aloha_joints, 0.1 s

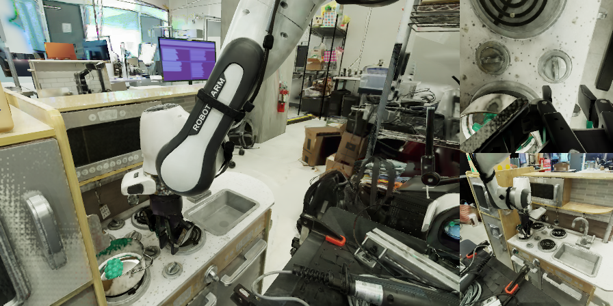R joints -8 51 16 -107 -29 155 -73, 598 111 92, 1 1 -100, -98 -22 -1, 30. Camera 191 367 529, 61 -70 -37, -75 -66 3
[-0.131, 0.898, 0.281, -1.860, -0.509, 2.697, -1.271, 0.36]

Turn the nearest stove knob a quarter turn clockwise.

[-0.123, 0.946, 0.271, -1.815, -0.539, 2.685, -1.323, 0.37]
